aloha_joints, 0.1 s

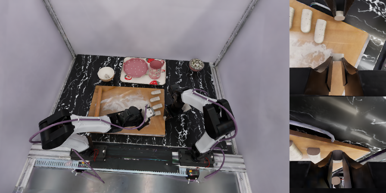R joints 25 97 57 -53 -8 89, 217 -139 47, -9 12 -99, -90 -43 3, 19. L joints -63 80 32 14 3 1, 168 -21 87, 35 -76 -55, -91 -42 0, 18. Camera -162 1 934, 51 0 -86, 4 -100 2
[-1.091, 1.391, 0.559, 0.248, 0.052, 0.022, 0.21, 0.429, 1.684, 0.993, -0.929, -0.144, 1.552, 0.21]

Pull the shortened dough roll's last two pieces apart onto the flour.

[-0.872, 1.303, 0.523, 0.125, 0.323, 0.233, 0.00, 0.481, 1.658, 1.100, -1.037, -0.148, 1.599, 0.00]
